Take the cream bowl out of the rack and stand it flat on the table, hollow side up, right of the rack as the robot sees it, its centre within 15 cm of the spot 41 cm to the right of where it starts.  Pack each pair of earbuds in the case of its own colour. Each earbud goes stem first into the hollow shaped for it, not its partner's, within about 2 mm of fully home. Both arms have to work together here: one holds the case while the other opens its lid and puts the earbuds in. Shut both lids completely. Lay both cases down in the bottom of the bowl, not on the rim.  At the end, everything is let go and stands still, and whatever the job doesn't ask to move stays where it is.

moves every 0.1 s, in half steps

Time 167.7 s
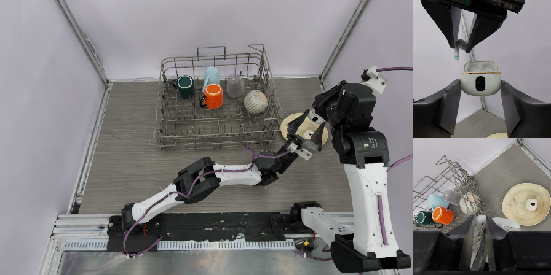C559 R582639365524532592581545463018 L581654358557435551579525443054

L499504506
L497504506
L497504506
L497502506
L497502506
L498502504
L500502504
hold
R503504492500502502500
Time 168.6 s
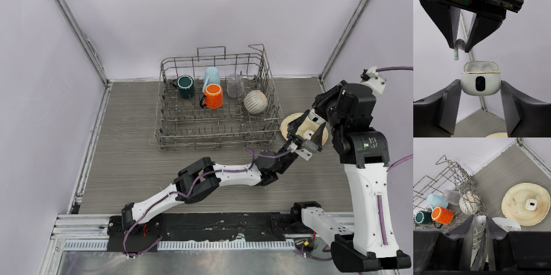C559 R582639365524532592582544463018 L581654358557435551578525443054

R505510486502504502500
R506514482502506502500
R508522483502508502500
R509532487500510504500
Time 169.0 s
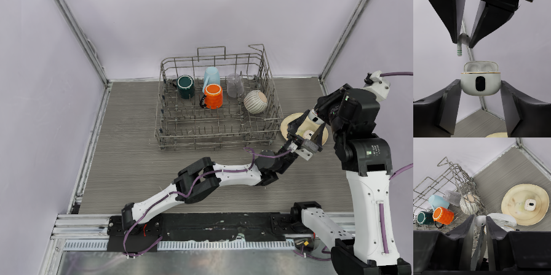C559 R582638362525530592582545464018 L581654358557436551578525443054

R511538491498510504500
R510534497500510504500
R508526499502508504500
R506518503502508504500
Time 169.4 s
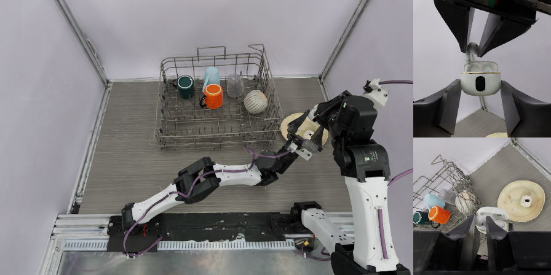C559 R583642360527531591580545461018 L582654358557436551578525443054

R503512506502506504500
R503510510502506504500
R503512510
R503512510
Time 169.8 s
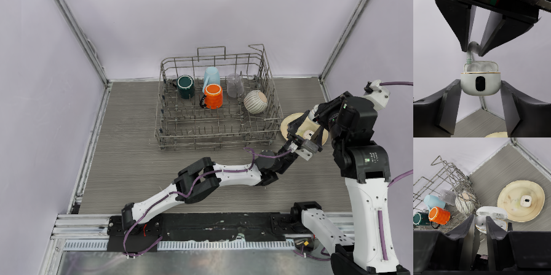C559 R584642359528531591580545461018 L582654358558436551578525443054

R503512510
R501510510
R501504508
R500500504
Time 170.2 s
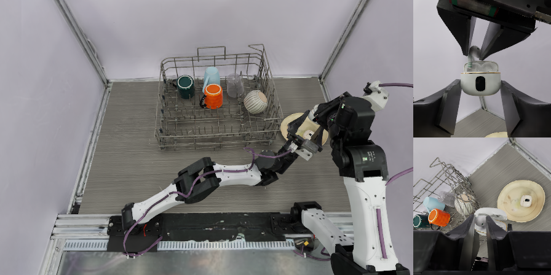C559 R584643360529531591579546459018 L582654358558436551578525443054

hold
hold
hold
hold
R496504504502498498500
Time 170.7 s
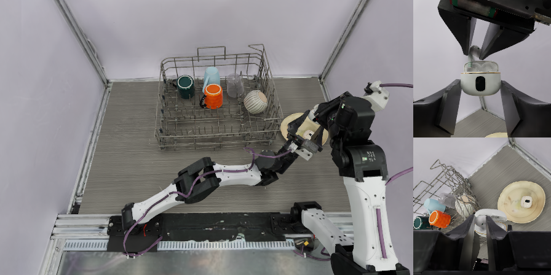C559 R584643361530530591578547459018 L582654358557436551578525443054

R493506505504500498500
R494506503
R498498500
R502490498
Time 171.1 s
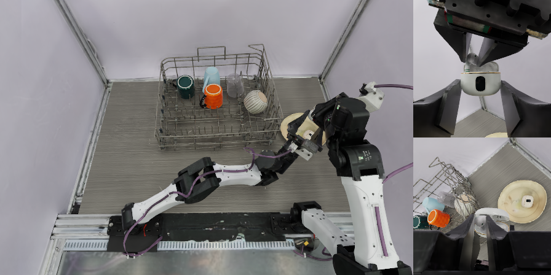C559 R583645362529530591579546459018 L582654358557436551578525443054

R502490498
R502494498
R500496498
R500496498
R500496498
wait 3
R498502498
R496506496
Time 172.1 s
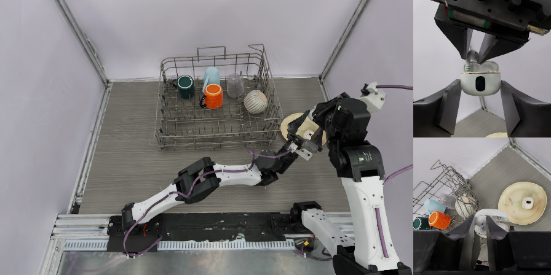C559 R584644361530529591578547459018 L582654358557436551578525443054

R494512495
R494520497
R496522500
R498520502
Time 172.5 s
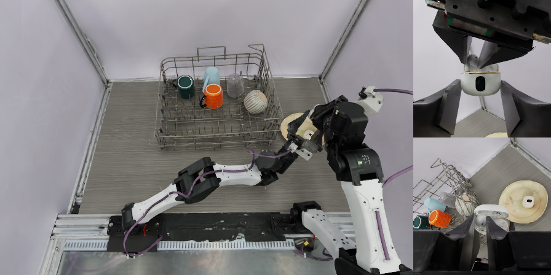C559 R583645360530528591578547460018 L582654358557436551578525443054

R500512502
R500508502
R500506502
R500508502
R498508502
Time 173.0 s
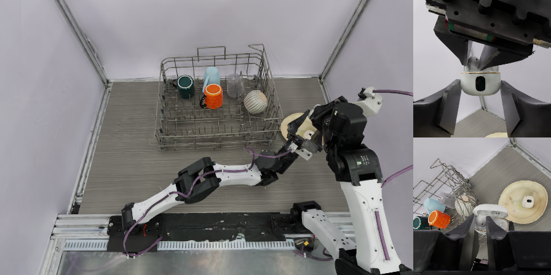C559 R583646361530528591578547460018 L582654358557436551578525443054

R500508502
R498506500
R500504500
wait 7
R498504500
R498506500
R498506500
R498506500
R498506500498500500504
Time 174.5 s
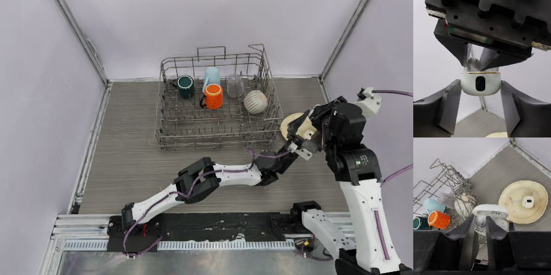C559 R583646361530528591578547459018 L582654358557436551578525443054

R498506500
R498506500
hold
hold
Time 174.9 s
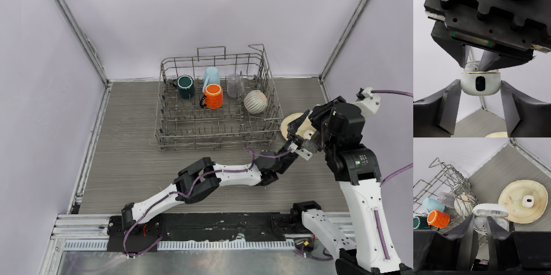C559 R582647361530528591578547459021 L582654358557436551578525443054

hold
hold
hold
R502496498500500500505
R504492498500500500505
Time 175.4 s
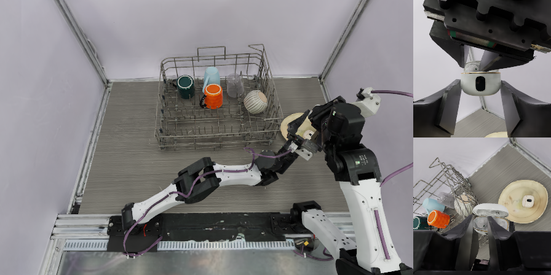C559 R582647361530528591578547459023 L582654358557436551578525443054

R506478497 L498502498
R507462495 L496504496
R499442492496498504500 L478516482503494508490
R494426495495500508500 L461528470505488515490
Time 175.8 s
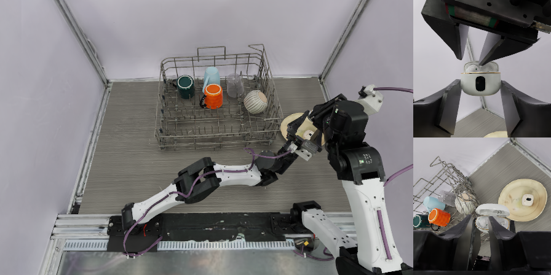C559 R582643360529530591578547459025 L581658358559438551578527444054

R482444518480502518500 L420514458509472527490
R472474537463502528500 L381462440517460528490
R468536563441508546506 L340390434528452525490
R464590577426512559506 L313340437534448520490
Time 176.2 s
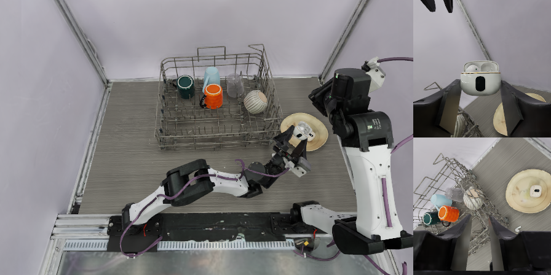C559 R578638369526549584571549450028 L569665350565451558575550457054

R473644566416524572507 L300338454536446520490
R479668548414534580500 L296366469532446523490
R484668518423544583505 L303406480527450529490
R485660507431550582500 L309432483523454534490
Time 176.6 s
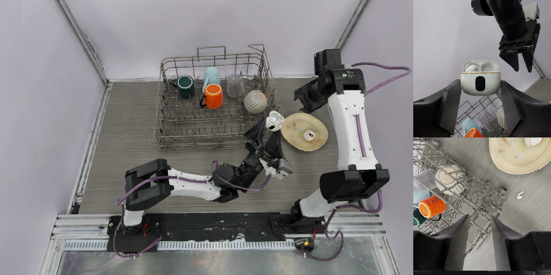C559 R576667380513587548544538419035 L540643345557447564577562483054

R485662492438554574500 L313448483519460532490
R482672482441554570500 L313456483515464530490
R479676472448550559500 L313472485514470525490
R479670472459546550500 L316492488512474523490
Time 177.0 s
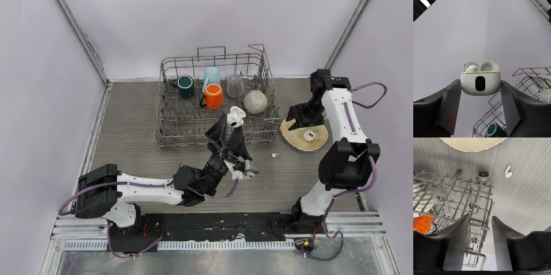C559 R574692376495598517516517403036 L515635342552447567572569499054

R479656472474538540500 L324514490508478521490
R481644474483532530500 L332530493506482519490
R482626476492524521500 L354546495502486516490
R486610480496518516500 L374558495503490514490
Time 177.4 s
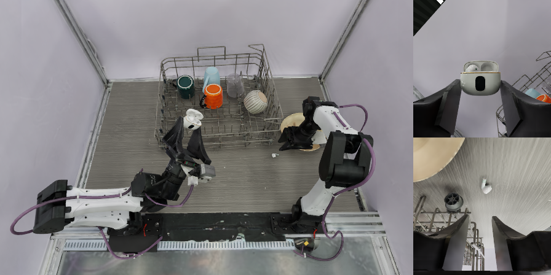C559 R570720366481598500498499400036 L482633339546445570571570509054

R491580491501514510500 L416560496501494514490
R494560497503510508500 L450562497500498516490
R499530508505508507500 L488548497500502518490
R501512510506506505500 L508542499500504518490
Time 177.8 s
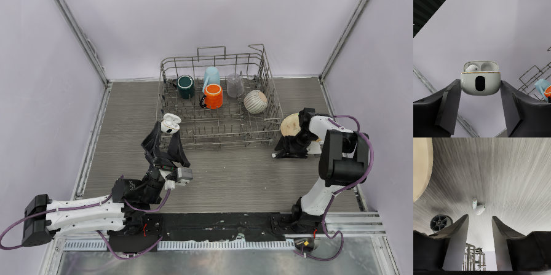C559 R569729363479598500495499400036 L470636338543444571571569512054

R503502510504506504500 L518536500498504516490
R504500504502504504500 L516532500499504512490
R502500500500504504500 L512528499499502510490
R502500498497504506500 L512528499499502510490
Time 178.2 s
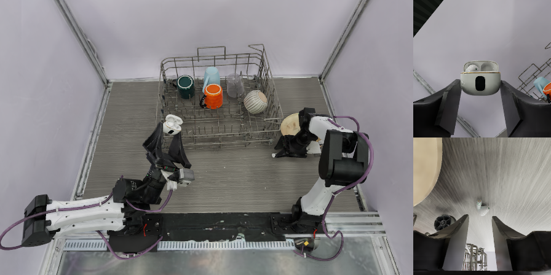C559 R569730365479598503494501400036 L471638339545446571569572511054

R502500498498504504500 L510524499501502508490
L508514499501502506490
L504504498
hold
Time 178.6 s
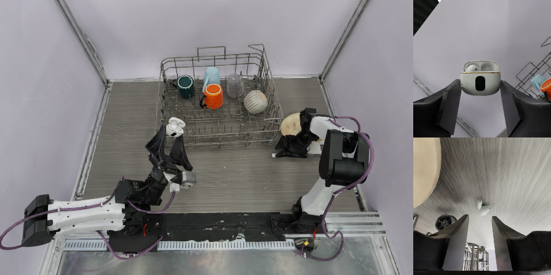C559 R569729365478597503493501400036 L472641338548448570566574510054

hold
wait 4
R495510493498498500500
R491520491498496500500
R491530491
